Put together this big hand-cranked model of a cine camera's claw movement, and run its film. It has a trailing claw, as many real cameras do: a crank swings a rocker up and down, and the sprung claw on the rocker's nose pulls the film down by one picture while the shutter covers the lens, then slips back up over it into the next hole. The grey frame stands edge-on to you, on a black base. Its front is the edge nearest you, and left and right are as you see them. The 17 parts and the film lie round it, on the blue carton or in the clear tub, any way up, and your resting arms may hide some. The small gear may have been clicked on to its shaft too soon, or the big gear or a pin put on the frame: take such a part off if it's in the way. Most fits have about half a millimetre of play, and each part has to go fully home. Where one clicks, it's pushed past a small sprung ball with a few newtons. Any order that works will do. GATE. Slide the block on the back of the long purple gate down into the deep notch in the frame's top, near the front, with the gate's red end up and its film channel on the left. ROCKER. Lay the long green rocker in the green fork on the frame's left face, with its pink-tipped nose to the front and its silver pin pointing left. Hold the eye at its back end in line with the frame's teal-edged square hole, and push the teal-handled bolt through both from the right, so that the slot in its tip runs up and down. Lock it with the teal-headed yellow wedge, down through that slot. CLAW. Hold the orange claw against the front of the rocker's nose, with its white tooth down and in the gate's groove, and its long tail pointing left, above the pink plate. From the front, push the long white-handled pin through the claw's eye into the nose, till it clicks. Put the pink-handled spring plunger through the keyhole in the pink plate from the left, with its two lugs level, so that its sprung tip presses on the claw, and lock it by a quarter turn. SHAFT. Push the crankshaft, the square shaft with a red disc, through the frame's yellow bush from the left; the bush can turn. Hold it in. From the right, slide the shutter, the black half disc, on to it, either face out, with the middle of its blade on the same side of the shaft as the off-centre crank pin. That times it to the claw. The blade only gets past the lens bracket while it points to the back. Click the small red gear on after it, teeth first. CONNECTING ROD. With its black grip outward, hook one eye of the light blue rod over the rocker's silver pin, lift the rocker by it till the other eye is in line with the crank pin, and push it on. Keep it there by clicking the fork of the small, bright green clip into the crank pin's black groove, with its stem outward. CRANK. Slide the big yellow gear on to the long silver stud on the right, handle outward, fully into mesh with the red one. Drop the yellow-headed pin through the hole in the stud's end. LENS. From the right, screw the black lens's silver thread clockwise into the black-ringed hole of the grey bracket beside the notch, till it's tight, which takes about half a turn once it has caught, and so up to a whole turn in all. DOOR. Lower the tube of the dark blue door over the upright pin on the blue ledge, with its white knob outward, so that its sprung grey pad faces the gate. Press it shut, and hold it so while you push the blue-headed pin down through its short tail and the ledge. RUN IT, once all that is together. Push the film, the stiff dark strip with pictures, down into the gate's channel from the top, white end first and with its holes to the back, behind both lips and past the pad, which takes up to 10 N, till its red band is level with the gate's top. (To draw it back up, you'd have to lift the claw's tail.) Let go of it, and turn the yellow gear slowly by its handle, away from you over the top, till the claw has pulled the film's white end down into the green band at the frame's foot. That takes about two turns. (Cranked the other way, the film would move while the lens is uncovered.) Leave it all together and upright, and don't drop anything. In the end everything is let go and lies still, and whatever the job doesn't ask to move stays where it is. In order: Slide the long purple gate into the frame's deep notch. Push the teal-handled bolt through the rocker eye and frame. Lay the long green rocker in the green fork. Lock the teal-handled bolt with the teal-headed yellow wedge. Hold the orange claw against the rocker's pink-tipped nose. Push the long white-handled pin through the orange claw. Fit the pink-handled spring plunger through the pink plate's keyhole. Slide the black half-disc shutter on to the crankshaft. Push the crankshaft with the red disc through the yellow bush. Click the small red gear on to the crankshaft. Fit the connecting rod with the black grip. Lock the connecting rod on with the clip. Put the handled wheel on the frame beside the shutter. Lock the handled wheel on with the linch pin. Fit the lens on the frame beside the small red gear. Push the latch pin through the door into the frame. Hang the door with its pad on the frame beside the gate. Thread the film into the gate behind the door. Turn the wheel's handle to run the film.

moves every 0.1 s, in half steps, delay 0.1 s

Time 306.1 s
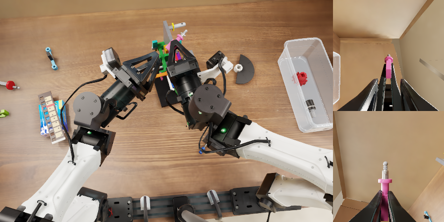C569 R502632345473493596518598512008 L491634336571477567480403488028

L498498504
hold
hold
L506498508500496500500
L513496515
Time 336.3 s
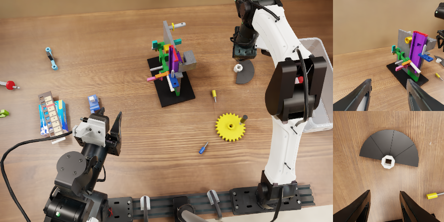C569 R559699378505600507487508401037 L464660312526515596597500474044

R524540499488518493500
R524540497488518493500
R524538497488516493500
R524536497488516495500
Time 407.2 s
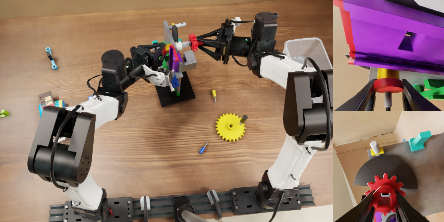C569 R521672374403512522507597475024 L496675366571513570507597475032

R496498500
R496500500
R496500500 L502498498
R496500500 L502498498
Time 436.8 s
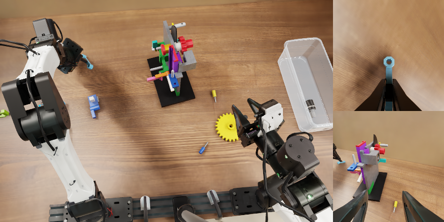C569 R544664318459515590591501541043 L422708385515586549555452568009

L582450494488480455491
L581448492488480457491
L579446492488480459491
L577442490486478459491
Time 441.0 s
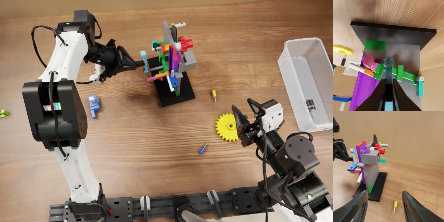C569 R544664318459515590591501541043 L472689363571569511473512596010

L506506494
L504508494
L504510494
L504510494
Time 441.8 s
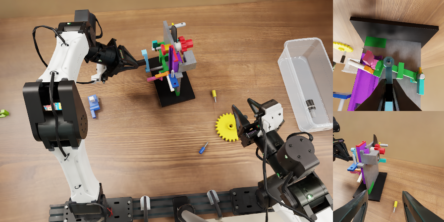C569 R544664318459515590591501541043 L473689364572568511473513595010

L502512496
L500512494
L500512494
L500512494
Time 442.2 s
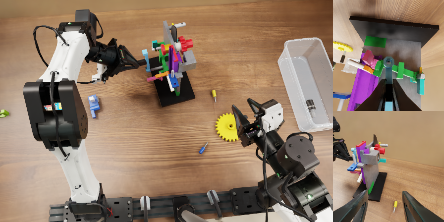C569 R544664318459515590591501541043 L473689364572568511473513595010

L500510494
L500506496
hold
hold
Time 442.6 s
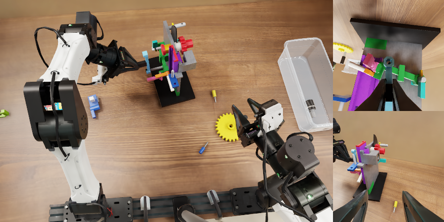C569 R544664318459515590591501541043 L473690363572568511473514595010

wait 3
L502500500500500500507
L504504500
L504504500
hold
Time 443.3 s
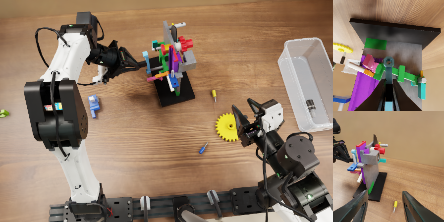C569 R544664318459515590591501541043 L473691363573568511473514595010

L502498500
L502496502502500500500
L502496502
L504496502
L504498500
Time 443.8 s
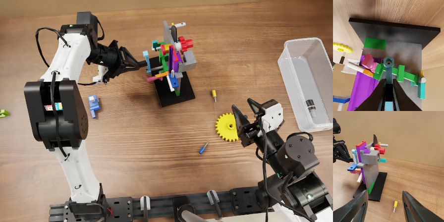C569 R544664318459515590591501541043 L474690364573568511473513595010

L504498500
L504498500
L504498500
L504500500
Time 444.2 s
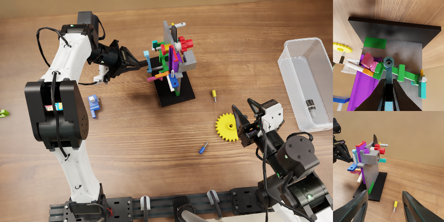C569 R544664318459515590591501541043 L474690364573568512473513595010

L504500500
L504500500
hold
hold
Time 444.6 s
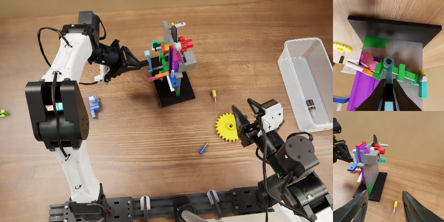C569 R544664318459515590591501541043 L475690364573568512473513595010

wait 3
L502502500
L504504500
L504504500
hold
hold
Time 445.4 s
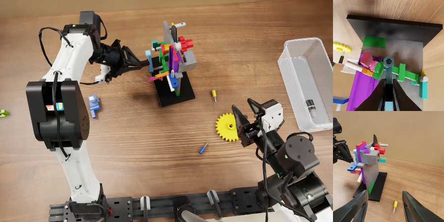C569 R544664318459515590591501541043 L476690364573568512473513595010

L500502500
hold
L502502500
L504502500
L504500502
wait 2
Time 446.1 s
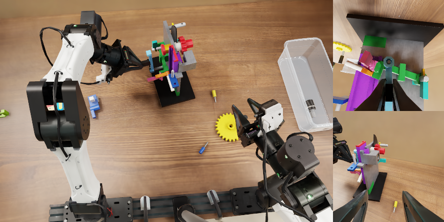C569 R544664318459515590591501541043 L476690364573568512473513595010

hold
hold
L500496500500500502490
L500490500
L498486500
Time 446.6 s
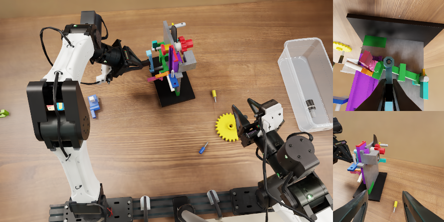C569 R544664318459515590591501541043 L476690364573568512473513595010

L498480502
L498474502
L498470502502500504491
L498472502
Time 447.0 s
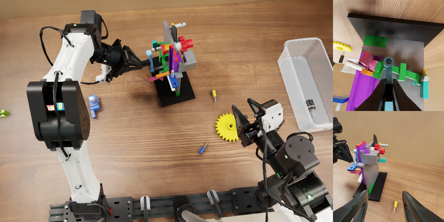C569 R544664318459515590591501541043 L476689364572568511472514595010

L498476502
L498478502
L498478502
L500478502
L500478502
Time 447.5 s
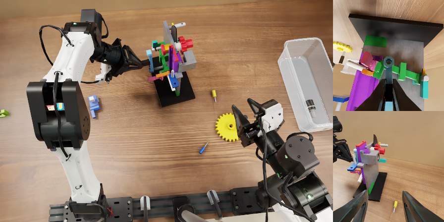C569 R544664318459515590591501541043 L476689364571570511472513595009

L500478504
L502480504
L502482504
L504486504
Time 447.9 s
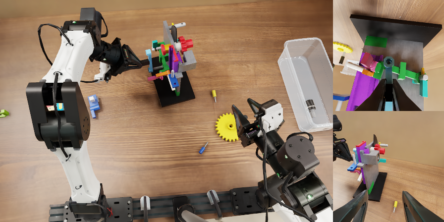C569 R544664318459515590591501541043 L475688364570570511472514595009

L504486504
L504490504
L504492504
L504494504
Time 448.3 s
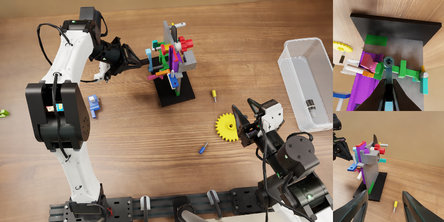C569 R544664318459515590591501541043 L475687364570570511472513595009

L502496502
hold
hold
hold
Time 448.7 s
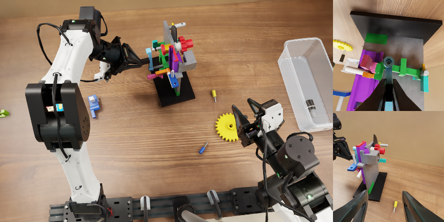C569 R544664318459515590591501541043 L476686364571569511472513595009

hold
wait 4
L500504502500500500491
L502502502502500498491
hold
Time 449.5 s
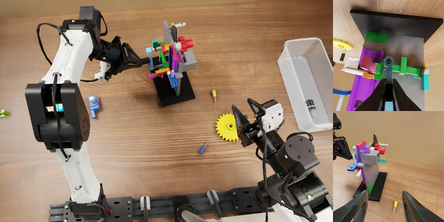C569 R544664318459515590591501541043 L476686364572569511473513595010

hold
L500506498
L500508498
L500508498
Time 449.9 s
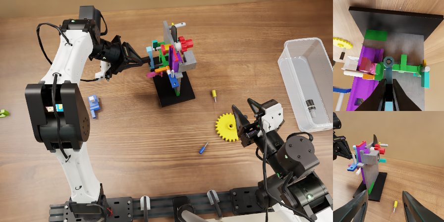C569 R544663318459515590591501541043 L476685364573568512473512595010

L498510498
L498510498
L498510498
L498508498
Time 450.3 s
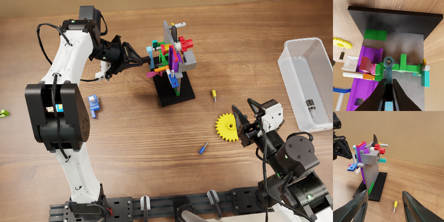C569 R544663318459515590591501541043 L477685364573567512473512596010

L498508498
L498508498
L498508498
L498506498
L498506498
L498506498
L500506498
L500506498
L496506500
L492506502498498502491
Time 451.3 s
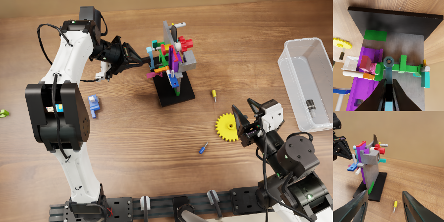C569 R544663318459515590591501541043 L476686364572568512473512595010

L492504502
L492504502
L494504500
L494504500
L494504500
L494504500
L496504500
L496504500
L496504500
L496504502
L500504502500500500507
L504504502
L504504500
L502504498
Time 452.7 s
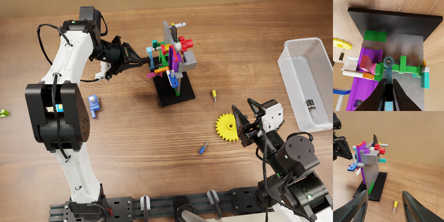C569 R544663318459515590591501541043 L476686364572568512473512595010

L502504498
L502504498496500500500
L506504498
L512504499
L512504501
L508504498
L510504499
L512504501
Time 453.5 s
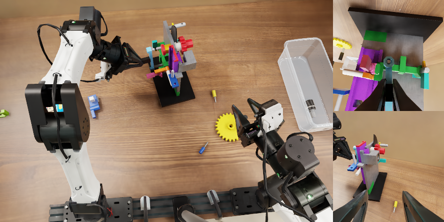C569 R544663318459515590591501541043 L476686364572568512472513595010

L512502501
L514502501
L514502501
L514502501
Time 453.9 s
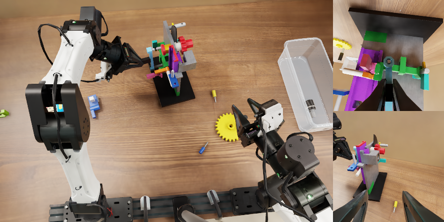C569 R544663318459515590591501541043 L477686364572569512471513595010

L512502501
L512502501
L510502501
L508500500
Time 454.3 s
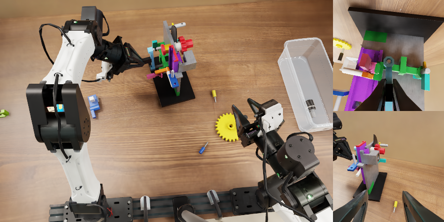C569 R544663318459515590591501541043 L477686364572569512472513595010

L506502500
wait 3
L504502500
L504504500
L502504500
hold
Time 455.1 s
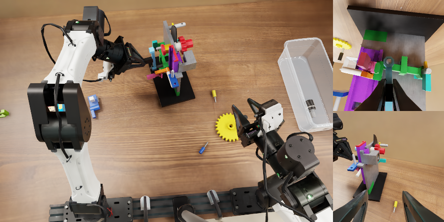C569 R544663318459515590591501541043 L478687364572568512472513595010

L496502502
L494500504
L498500502
L504498502502502500500
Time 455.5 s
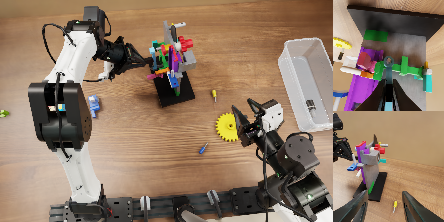C569 R544663318459515590591501541043 L479687364572568511472514595010

L504498502
L506498502
L508498502
L510498503
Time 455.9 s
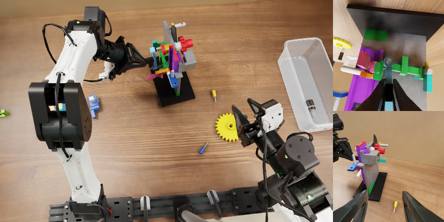C569 R544663318459515590591502541043 L479687365573568512473513595010

L512498505
L514498505
L514498505
L516498505
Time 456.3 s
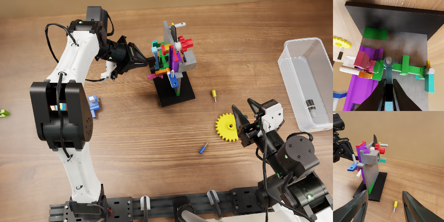C569 R544663318459515590591502541043 L481687365573568512473513595010

L516498505
L516498507500502500500
L516498505498504500500
L518496507
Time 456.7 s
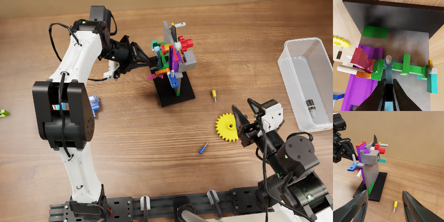C569 R544663318459515590591502541043 L483687366573567511473513595010

L512494507
L508494504
L508494504
L508494504
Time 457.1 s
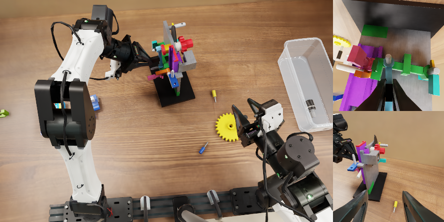C569 R544663318459515590591502541043 L484687366573567510474514595010

L508494502
L508494502
L506494502
L506494502
L506494502
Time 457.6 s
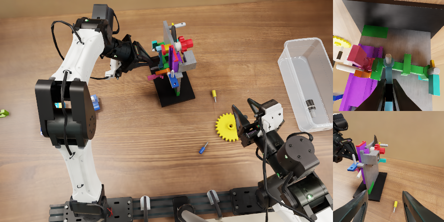C569 R544663318459515590591502541043 L484687366573568510474514596010

L506496502
L498498502500500498490
L494498504502498498490
L492498504
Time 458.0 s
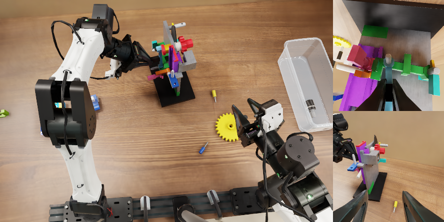C569 R544663318459515590591502541043 L484687366573568510474514596009

L496504500504500498491
L500508498
L502508498
L500510498506500500491
L500510496508500500491
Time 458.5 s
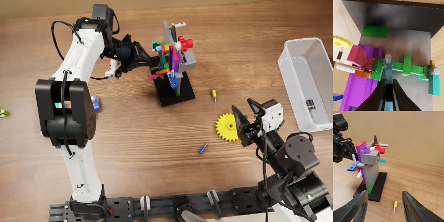C569 R544663318459515590591502541043 L484687366573568510474513596009

L500510496510500503491
L502510496512500503491
L502510496512500505491
L502510494512500505491
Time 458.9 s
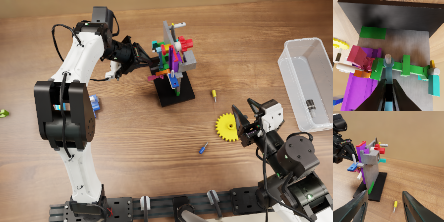C569 R544663318459515590591502541043 L484688366573567513474509596009

L502508494512500505491
L502506494514500507491
L502506494512500507491
L502504496508500506491
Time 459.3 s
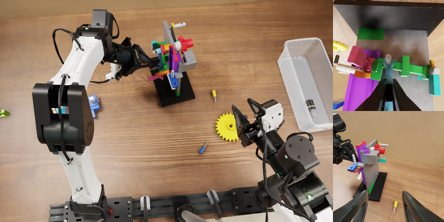C569 R544663318459515590591502541043 L484689366572567517473505596009

L502504496506502506491
L502504496506502504491
L502504496506502504491
L502504496506502504491
L502504496506502504491
L502504496506502504491
L502502498504500502491
L502500500500500500491
L502500500500500500514
L502498502500500500511
